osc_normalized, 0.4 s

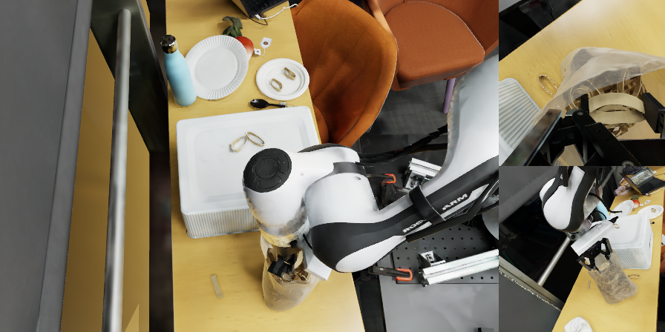R 565 159 211, -22 11 -97, 43 90 0, 56. Camera 656 355 1009, 2 -45 -89, -100 -4 0

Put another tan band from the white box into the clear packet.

[-0.021, 0.014, -0.052, 0.000, 0.000, 0.000, 0.64]
